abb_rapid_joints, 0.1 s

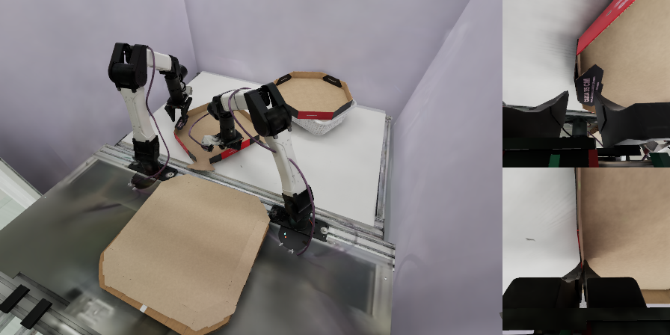R joints 61 124 95 -62 0 -88, 226 34 19, -1 -2 -100, 51 86 -2, 1. L joints 11 101 70 -59 0 -4, 272 355 49, 0 0 -100, 26 -97 0, 47. Camera -439 -318 735, 61 26 -74, 40 -92 0
T_ROB_R: MoveAbsJ [61.0,124.0,95.3,-62.3,0.2,-88.2], vmax, fine, tool0;
T_ROB_R: g_MoveTo 1.1;
T_ROB_L: MoveAbsJ [10.8,100.7,69.7,-58.6,-0.1,-4.0], vmax, fine, tool0;
T_ROB_L: g_MoveTo 46.5;

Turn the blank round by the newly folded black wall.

T_ROB_R: g_MoveTo 0.0;
T_ROB_L: MoveAbsJ [10.9,102.8,66.5,-54.9,-0.3,-4.0], vmax, fine, tool0;
T_ROB_L: g_MoveTo 39.1;
